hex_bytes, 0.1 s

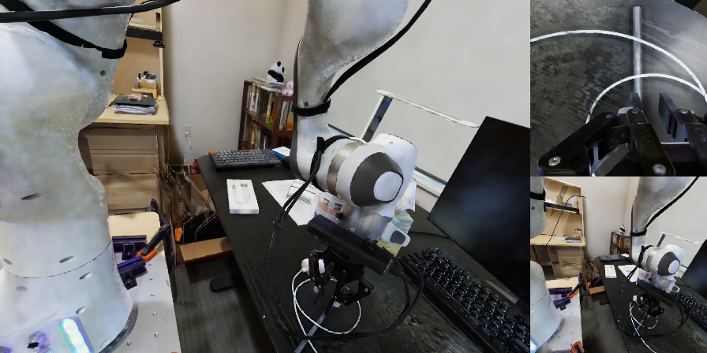R 176 436 355, -23 94 -24, -76 -1 66, 22. Camera 472, 6 43 90, 99 -13 0

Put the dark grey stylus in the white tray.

7F5800819800800800BE8
